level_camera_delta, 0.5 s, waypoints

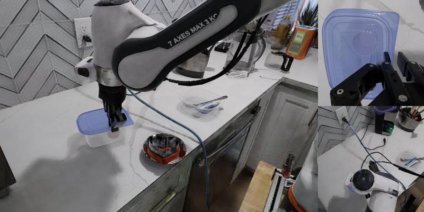R -115 387 495, -7 99 13, 50 14 -85, 19. Camera 470, 3 53 85, 100 -5 0

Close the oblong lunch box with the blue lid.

R502483500500500499501
